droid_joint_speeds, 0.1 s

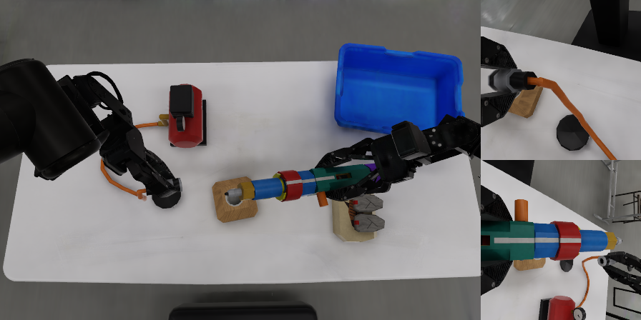R joints 68 -147 -7 -76 -87 -50 53, 438 -163 202, -16 78 -61, 98 20 0, 46. L joints 57 156 31 -83 -86 -29 54, 433 148 202, -31 -40 -86, 84 31 -44, 28. Camera 302 -1 849, 27 1 -96, 0 -100 -1

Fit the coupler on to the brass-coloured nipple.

[0.00, 0.00, 0.00, 0.00, 0.00, 0.00, 0.00, 0.66, -0.18, 0.51, 0.11, 0.23, 0.36, -0.63, 0.49, 0.84]
